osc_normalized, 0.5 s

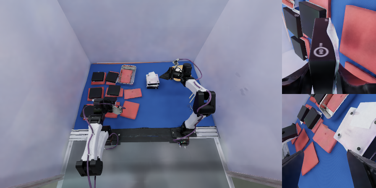R 426 -151 206, 45 87 -21, 53 -45 -71, 71. L 232 292 137, 70 -27 -66, -68 4 -73, 32. Camera -140 45 955, 47 -1 -88, -4 -100 0

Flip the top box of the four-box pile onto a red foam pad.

[0.144, -0.061, -0.181, 0.042, 0.271, -0.195, -0.66, 0.019, 0.000, -0.177, 0.001, 0.035, 0.001, 0.63]
